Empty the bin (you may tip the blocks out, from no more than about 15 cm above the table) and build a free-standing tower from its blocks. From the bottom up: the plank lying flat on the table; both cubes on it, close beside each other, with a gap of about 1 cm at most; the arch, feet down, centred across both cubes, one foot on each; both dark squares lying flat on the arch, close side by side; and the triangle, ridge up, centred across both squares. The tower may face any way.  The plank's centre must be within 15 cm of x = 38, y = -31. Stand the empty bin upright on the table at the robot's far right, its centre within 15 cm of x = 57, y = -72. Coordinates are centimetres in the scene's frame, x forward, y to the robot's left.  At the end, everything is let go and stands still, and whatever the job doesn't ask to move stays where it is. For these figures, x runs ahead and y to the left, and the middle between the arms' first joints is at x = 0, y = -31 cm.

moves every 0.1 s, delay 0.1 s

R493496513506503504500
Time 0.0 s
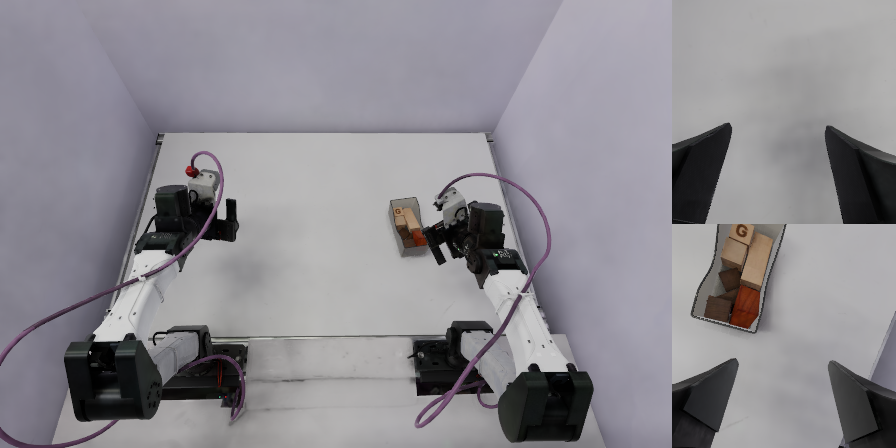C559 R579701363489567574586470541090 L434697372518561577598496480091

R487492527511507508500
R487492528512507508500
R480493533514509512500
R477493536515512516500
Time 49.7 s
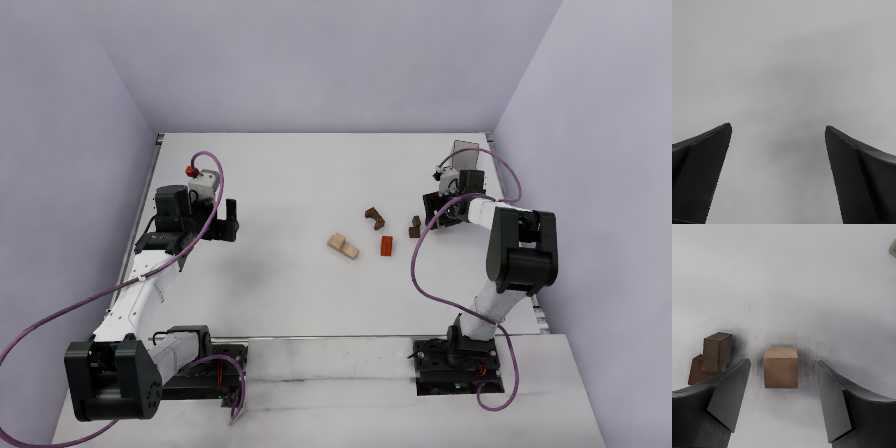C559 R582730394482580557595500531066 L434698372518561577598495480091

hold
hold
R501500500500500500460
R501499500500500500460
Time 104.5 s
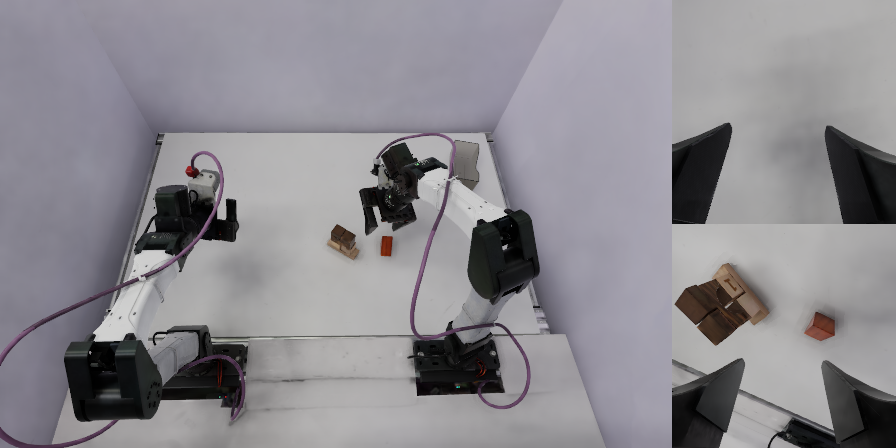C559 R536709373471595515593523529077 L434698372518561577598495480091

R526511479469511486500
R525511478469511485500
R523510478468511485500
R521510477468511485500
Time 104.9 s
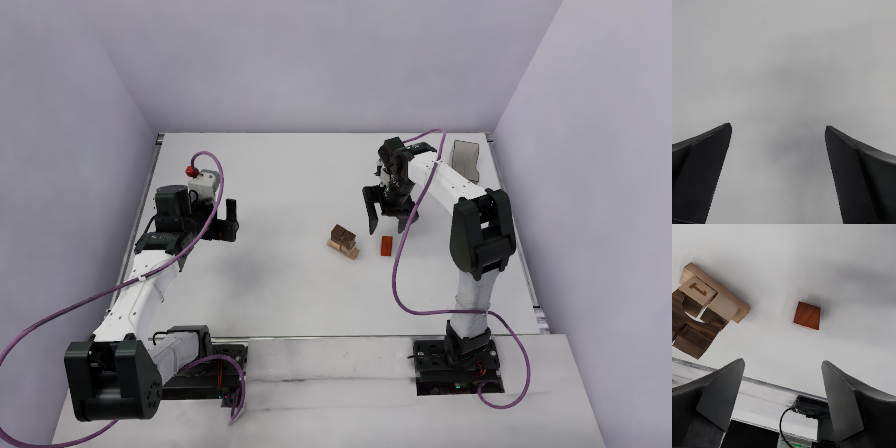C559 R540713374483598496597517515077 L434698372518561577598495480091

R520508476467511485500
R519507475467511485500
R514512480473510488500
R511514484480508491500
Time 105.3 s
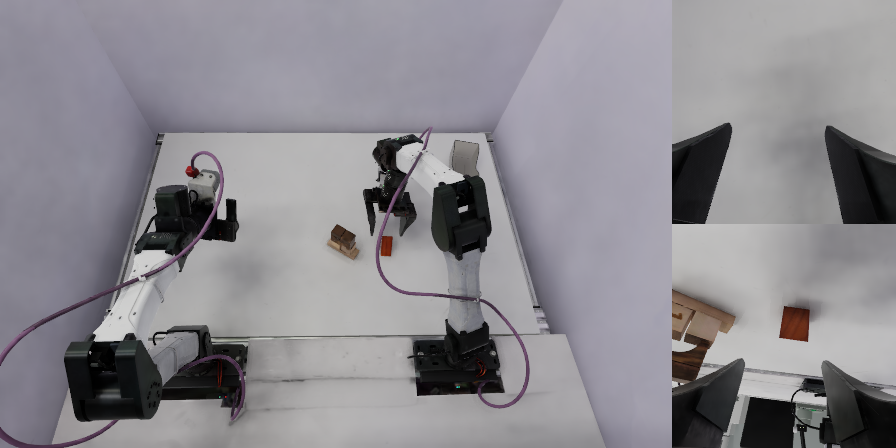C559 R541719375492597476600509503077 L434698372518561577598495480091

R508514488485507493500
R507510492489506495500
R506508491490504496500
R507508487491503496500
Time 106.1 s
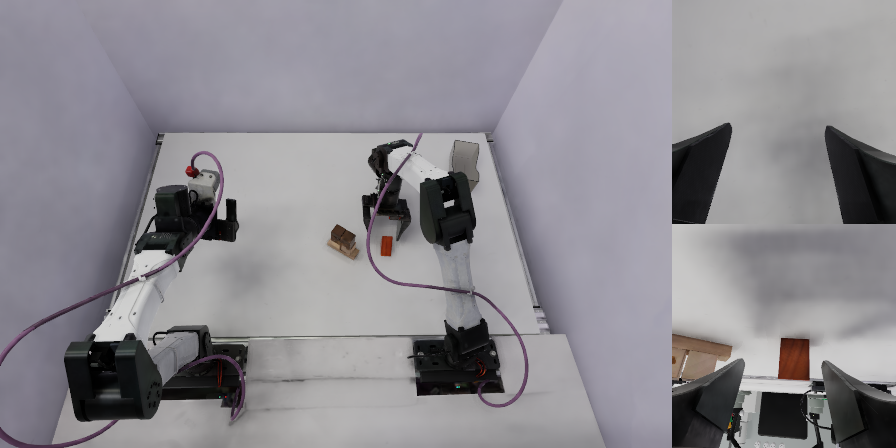C559 R540728377495595469600504496077 L434698372518561577598495480091

R508510481490501497500
R508508481490501497500
R508505481490501497500
R509502482490501497500
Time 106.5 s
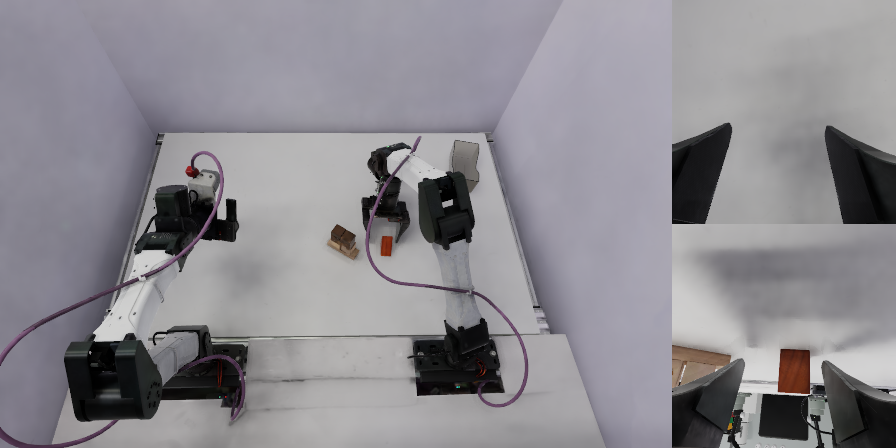C559 R540731377495595469600504496077 L434698372518561577598495480091

R509500482490501497500
R509499481490501497500
R509499481490501497500
R508498482491501497500
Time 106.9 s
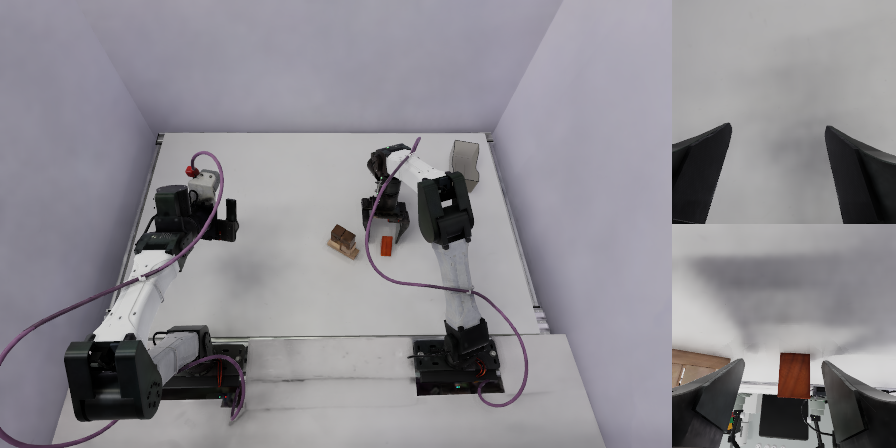C559 R540732377495595468600503496077 L434698372518561577598495480091

R507497484492501497500
R505496489494501498500
R504497494497501499500
R502498497
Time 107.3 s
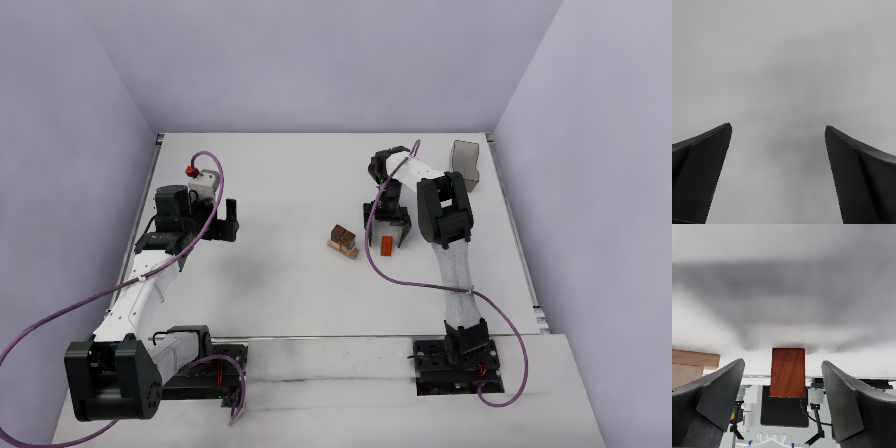C559 R542732373498592462600501495077 L434698372518561577598495480091

hold
hold
R499499502
R499499502
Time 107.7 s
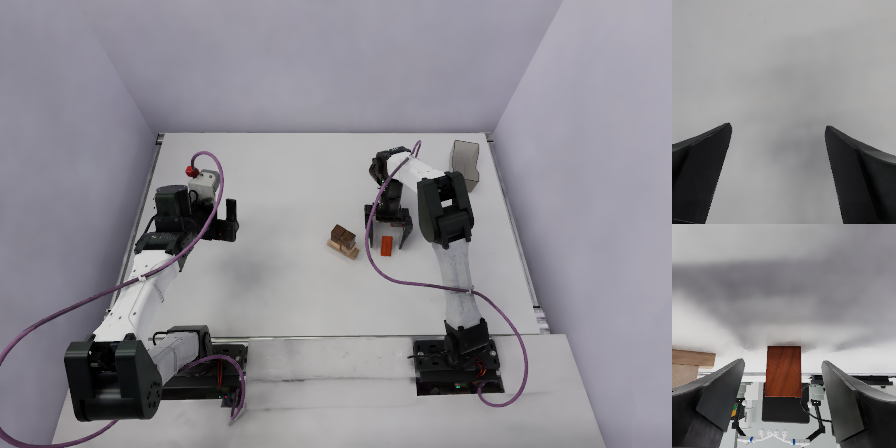C559 R543732372498592460600500495077 L434698372518561577598495480091

R499499502
R499499502
R499499502
R499499502
R499499502
R499499502
R499499502
R499499502
R499499502
R499499502
R499499502
R499499502501500500460
R499499501501500500460
R499499501500500500460
R500499501500500500460
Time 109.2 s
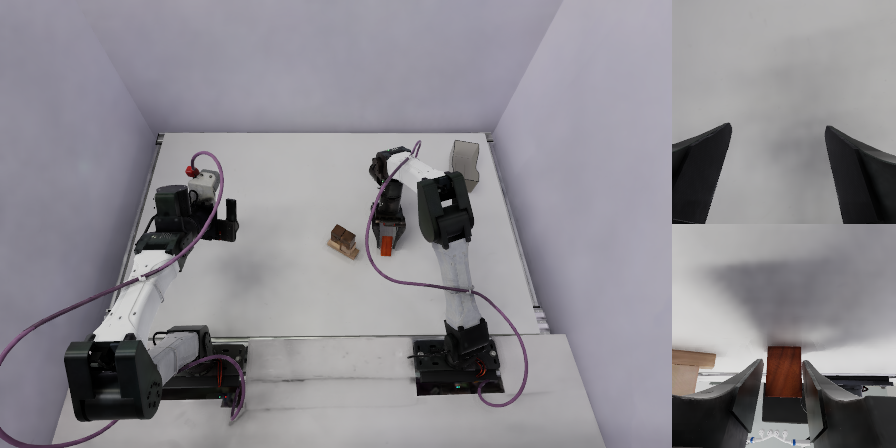C559 R543732372498592461600500495037 L434698372518561577598495480091

R500499501500500501465
R500499501500500501471
R500499501500500500471
R500499501500499500471
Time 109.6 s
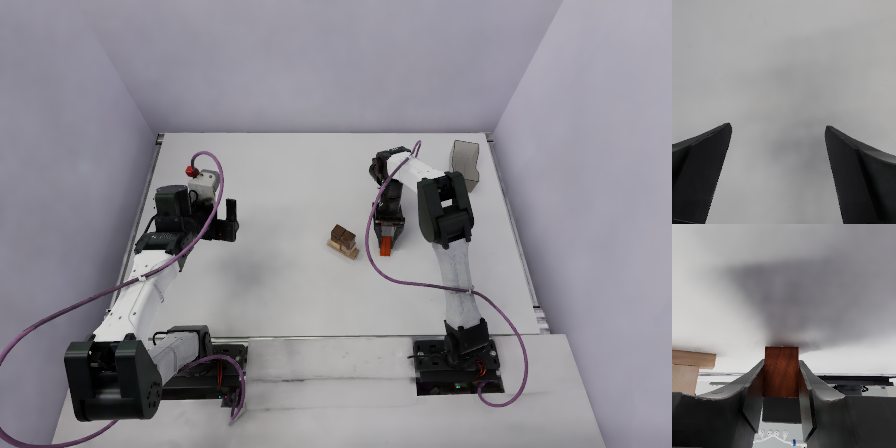C559 R543732372498592461600500494029 L434698372518561577598495480091

R498491510507499502490
R495484517513498504490
R495481517519495507490
R496477514524493509490
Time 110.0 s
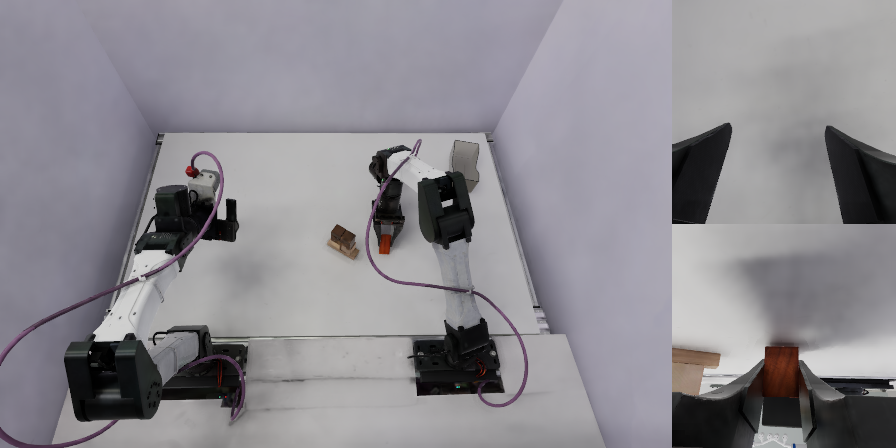C559 R542731374496594465600502495029 L434698372518561577598495480091

R498478509526490510490
R499482509527489510490
R499488513527488510490
R499491515528488510490
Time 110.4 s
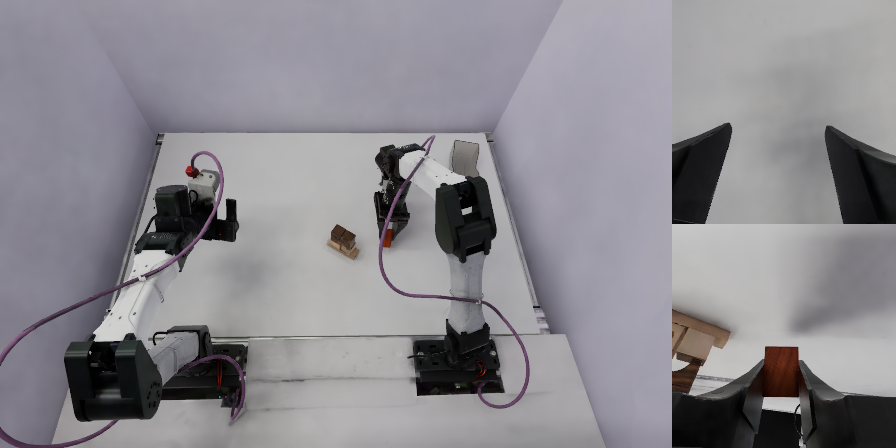C559 R542723375489598486599511502029 L434698372518561577598495480091

R500492516528487510490
R499490517529487510490
R499488519530487511490
R499488521531487511490
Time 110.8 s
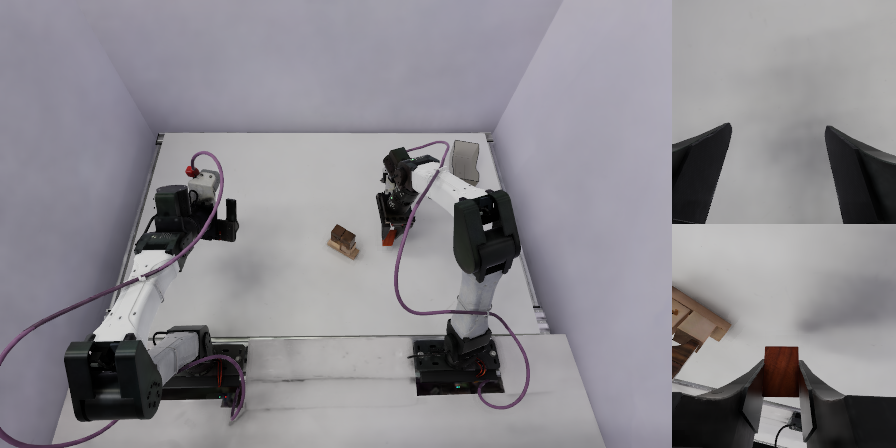C559 R543720374482598506597517515029 L434698372518561577598495480091

R500488522531487512490
R500488523532487512490
R499488523532486513490
R498487524533486513490
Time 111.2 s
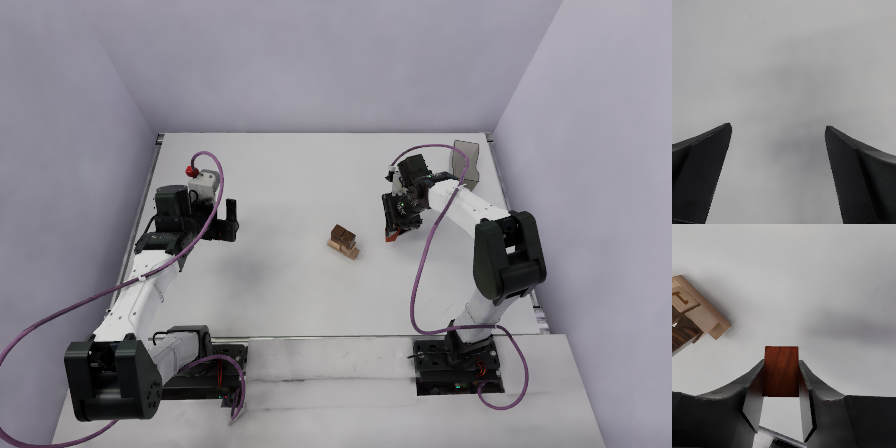C559 R545717375472592526594521528029 L434698372518561577598495480091

R498487524533485512490
R498487524533485512490
R498486523534485511490
R498485523534485511490
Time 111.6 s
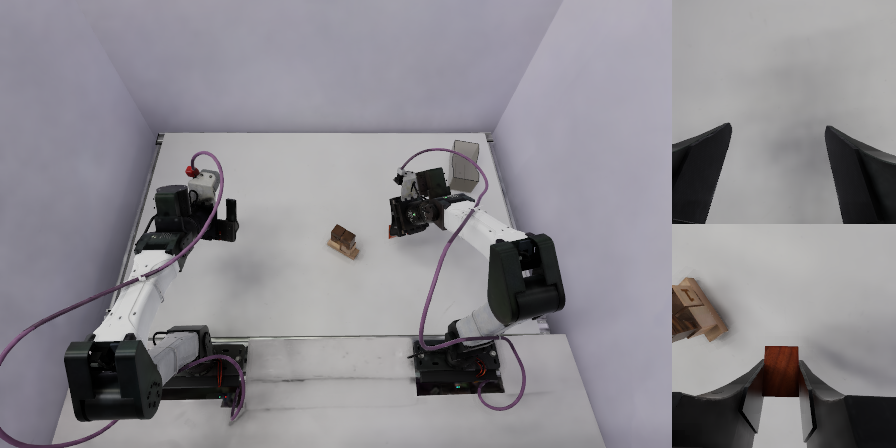C559 R548717377459581543588522542029 L434698372518561577598495480091

R498484523535485511490
R497482524536485511490
R497481523537485510490
R496479521538484510490
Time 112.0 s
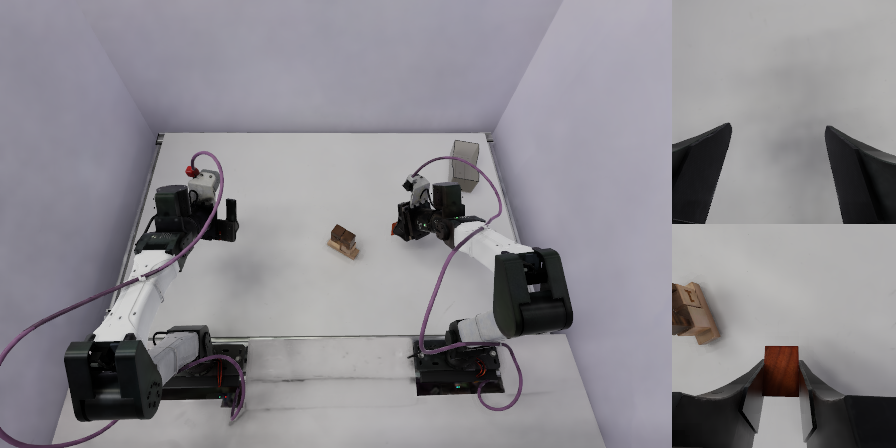C559 R550717379448565556582519554029 L434698372518561577598495480091

R496478519539485509490
R497478518539485508490
R496479515538486507490
R496481513538486506490
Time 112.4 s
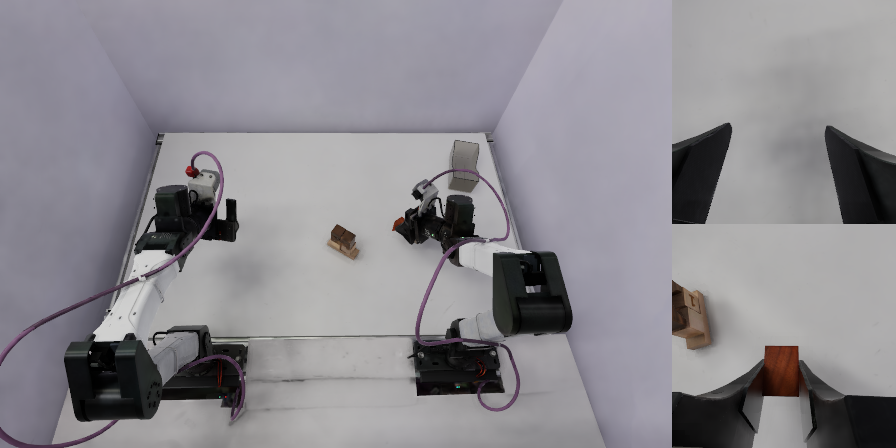C559 R552717381438544565575511565029 L434698372518561577598495480091

R496493508529489504490
R497500504521492503490
R497504502514494501490
R498504500510496501490
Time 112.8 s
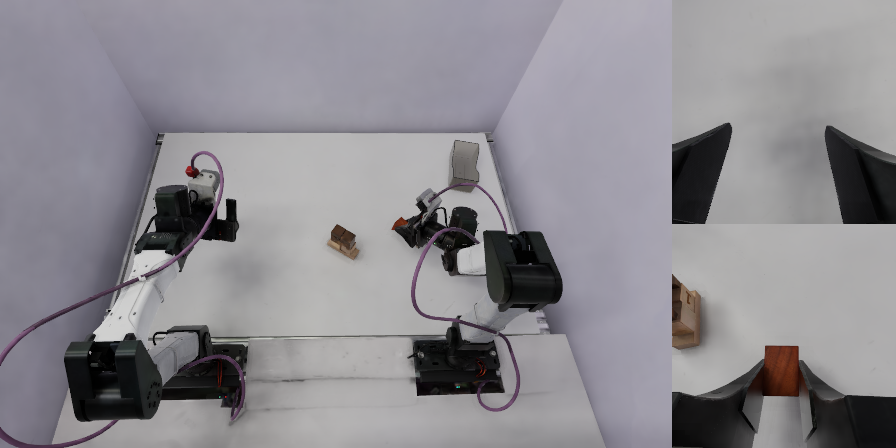C559 R552720383432531567571504570029 L434698372518561577598495480091

R500505500508497500490
R500503499507498500490
R499504499506498500490
R497503498505497500490
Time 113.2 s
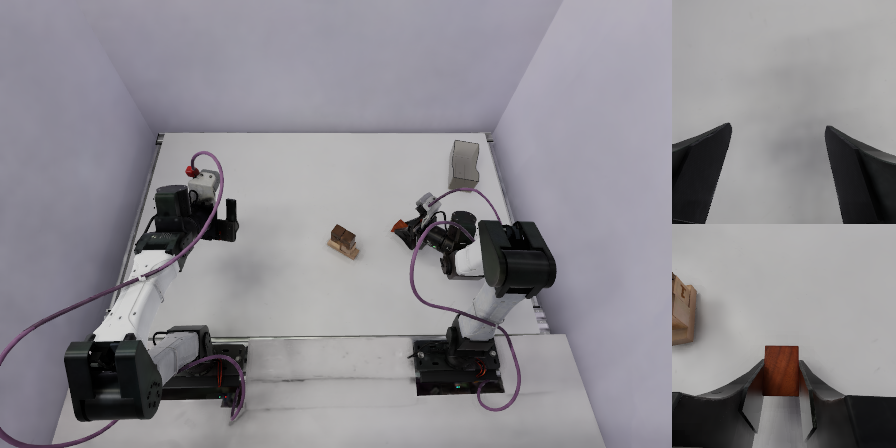C559 R552723383431529567570503571029 L434698372518561577598495480091

R497505498505497500490
R496506497504497500490
R496506498504497500490
R496505497504498500490
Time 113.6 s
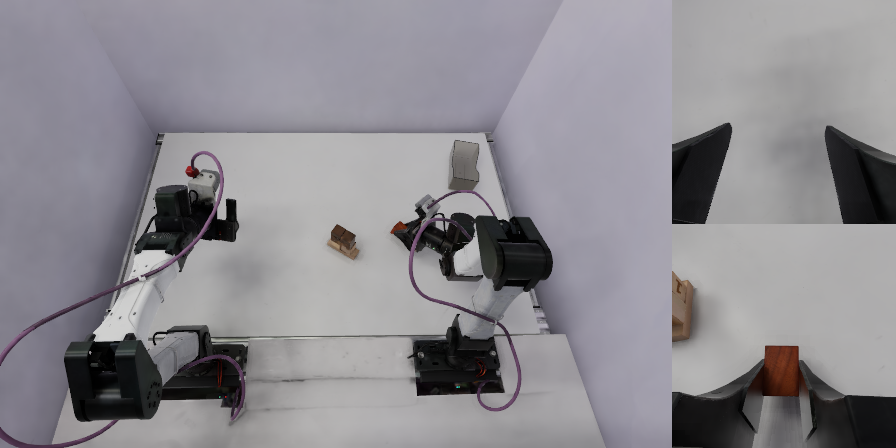C559 R552726383431529566570504571029 L434698372518561577598495480091

R496502498505498500490
R497499498505498500490
R498498498505498500490
R498498498504498500490
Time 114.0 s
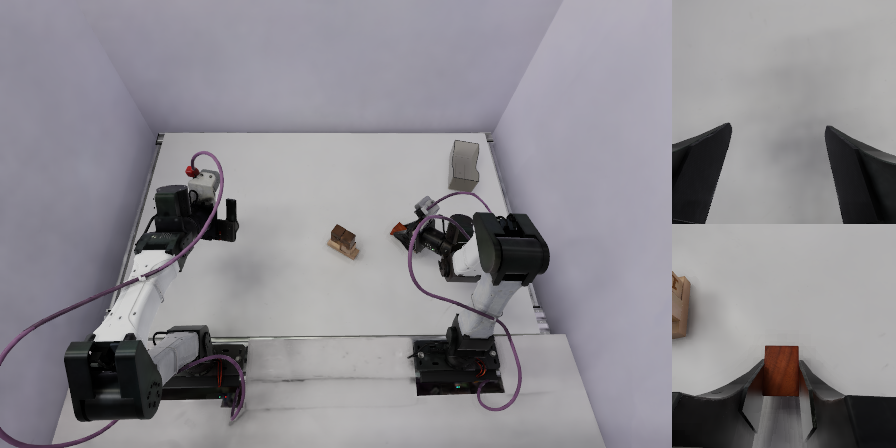C559 R552727383431529566570504571029 L434698372518561577598495480091

R498498498504498500490
R497498497504498500490
R497498498504498500490
R498497499503498500490
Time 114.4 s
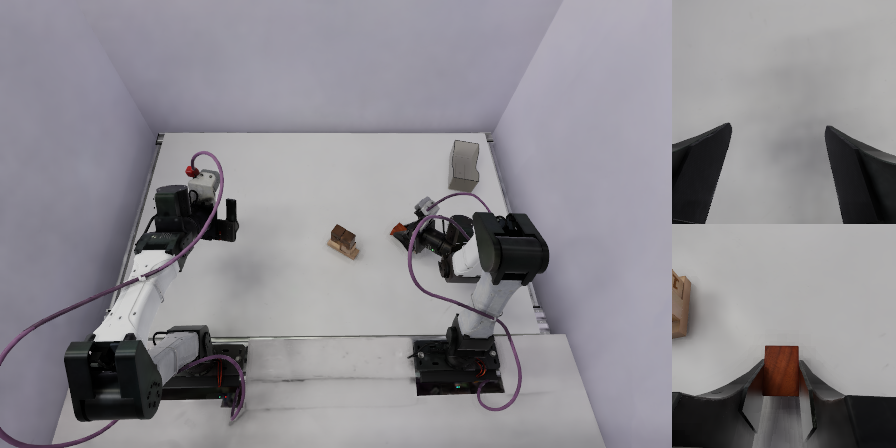C559 R552727382431528566570503572029 L434698372518561577598495480091

R498497500503499500490
R499498500
hold
hold
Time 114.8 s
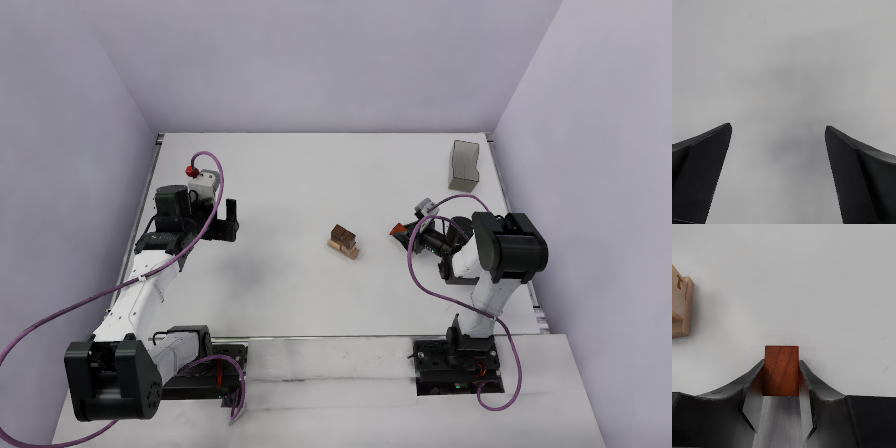C559 R552727382430526566569501572029 L434698372518561577598495480091

hold
hold
hold
R500500500499500500540
R500500500499500500540
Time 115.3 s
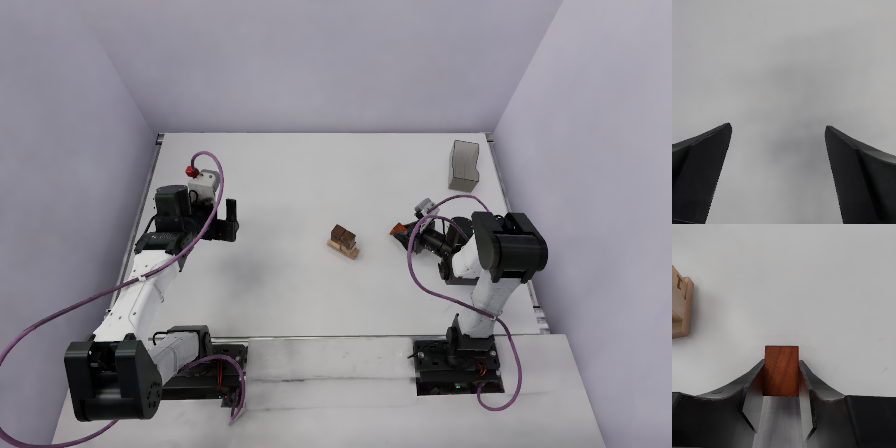C559 R552727382430526566569501572030 L434698372518561577598495480091

R500499500499500500540
R500498500499500500513
R501505495492500498509
R502512489485501496505
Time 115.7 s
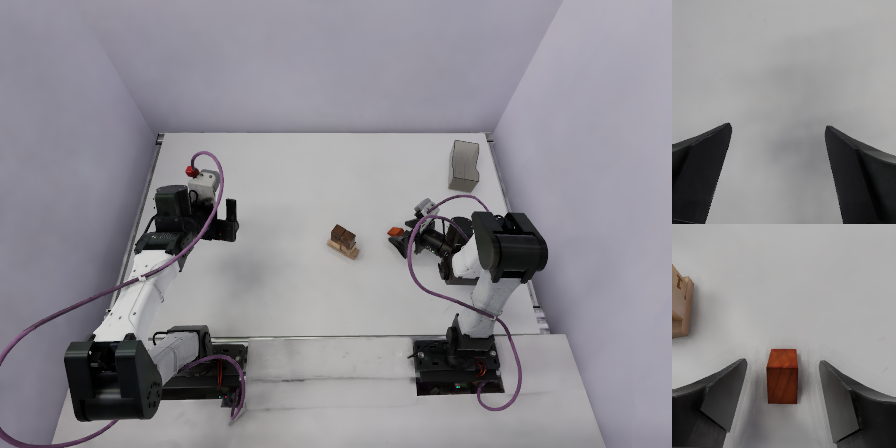C559 R552727382430527566569501572075 L434698372518561577598495480091

R503510486479502491500
R506506486477503488500
R508500491477503482500
R511499492477503478500
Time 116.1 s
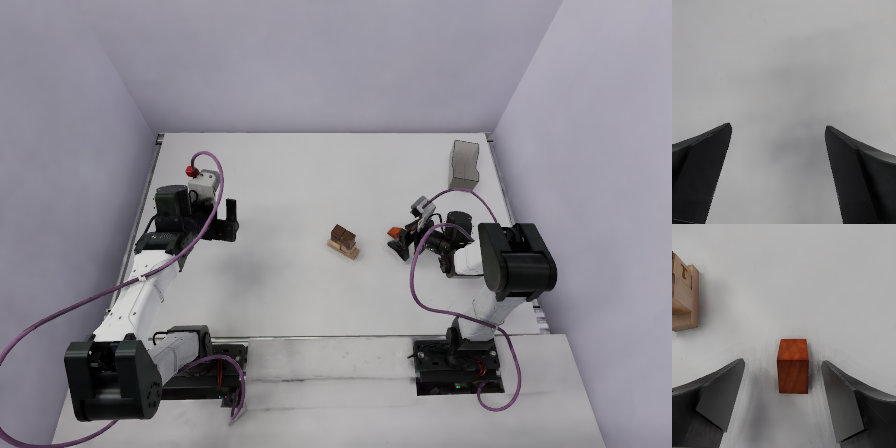C559 R551727379432540562569506572077 L434698372518561577598495480091

R510505493477503476500
R510510493478502476500
R507512496483501480500
R505510500488500485500
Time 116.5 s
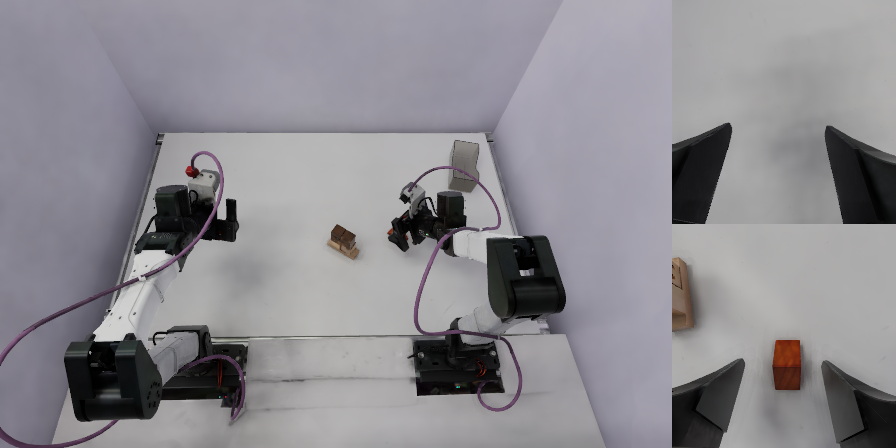C559 R551723382441560555569503572077 L434698372518561577598495480091

R503508504492500489500
R503507504495500492500
R503506503497500494500
R504507501498501496500
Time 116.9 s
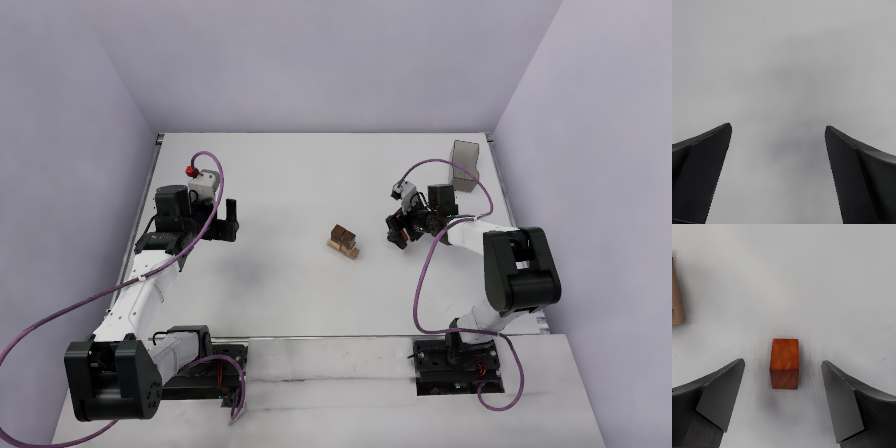C559 R550726383446568549568501573077 L434698372518561577598495480091

R504508500498501497500
R503509500498501498500
R503510500498501498500
R503509501
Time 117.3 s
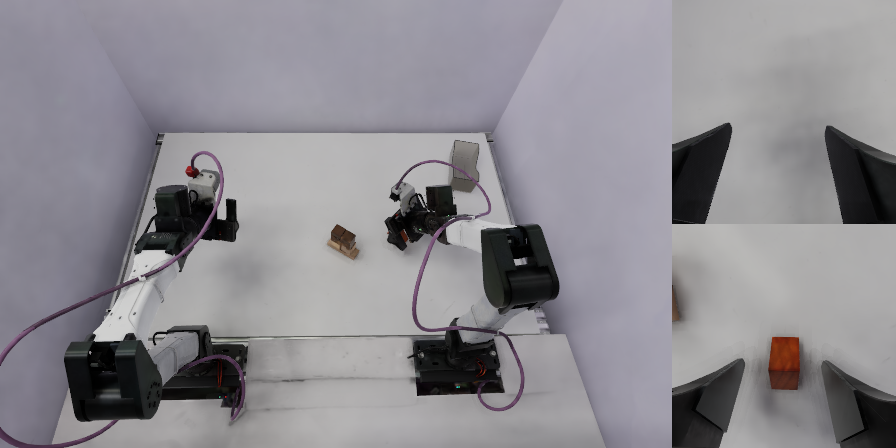C559 R551728382447570548568501573077 L434698372518561577598495480091

R503506501
R503503501
R503502501
R503502501
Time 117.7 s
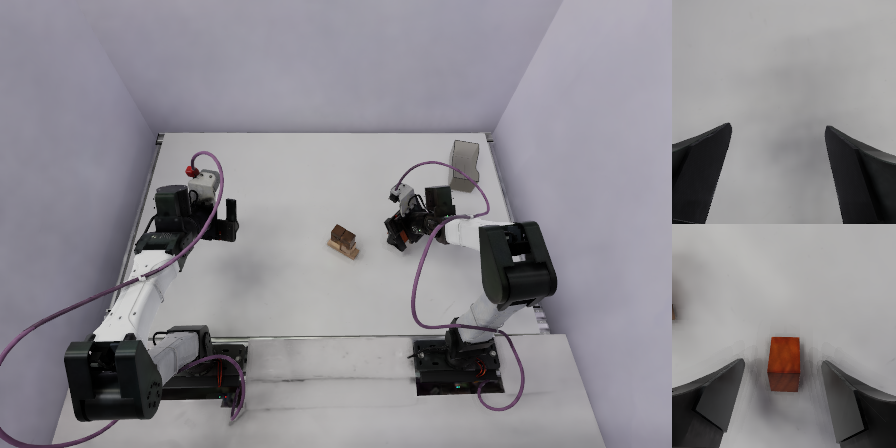C559 R551729382447571547568502573077 L434698372518561577598495480091

R503502500
R502502500
R502502500
R501502499
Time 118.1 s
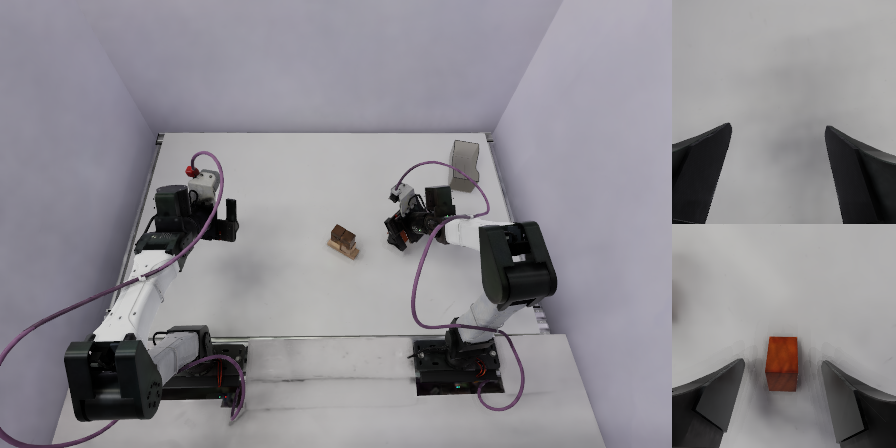C559 R551729383448571548568501573077 L434698372518561577598495480091

hold
hold
hold
hold
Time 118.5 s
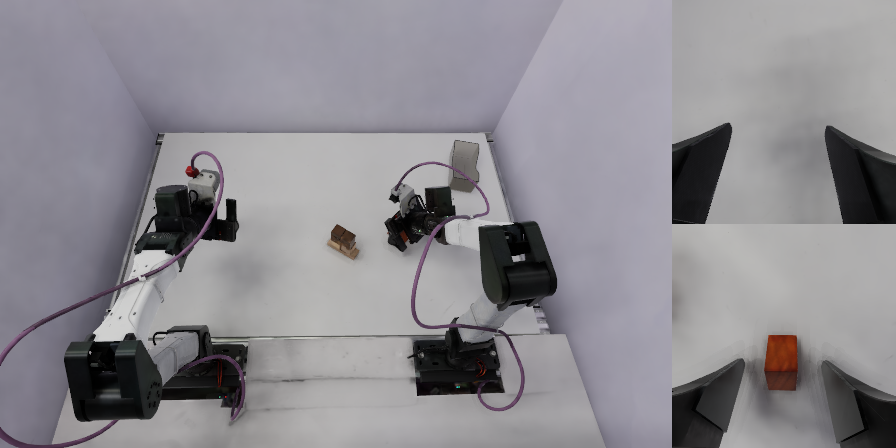C559 R551730382449571548569500573077 L434698372518561577598495480091

hold
R500500500500500500460
R500500500500500500460
R500500500500500500460
R500500500500500500460
